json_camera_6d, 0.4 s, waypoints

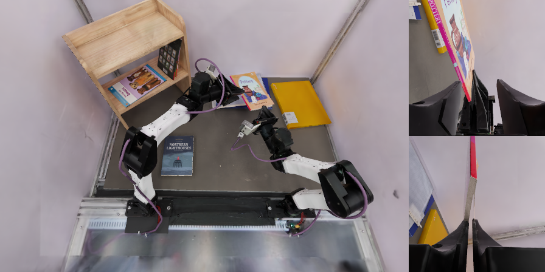R 251 -118 879, -32 -86 39, 21 -47 -86, 5. L 140 -175 845, 83 -34 45, 32 -37 -87, 42. Camera 938, -2 -48 -88
{"right": {"position": [0.251, -0.118, 0.879], "rotation": [-0.921, 0.193, -0.337, 0.214, -0.471, -0.855], "gripper": 0.005}, "left": {"position": [0.140, -0.175, 0.845], "rotation": [-0.464, -0.863, 0.198, 0.317, -0.371, -0.873], "gripper": 0.042}}

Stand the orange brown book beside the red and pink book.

{"right": {"position": [0.247, -0.127, 0.849], "rotation": [-0.898, 0.258, -0.355, 0.248, -0.369, -0.896], "gripper": 0.000}, "left": {"position": [0.140, -0.174, 0.845], "rotation": [-0.470, -0.861, 0.194, 0.317, -0.370, -0.874], "gripper": 0.042}}
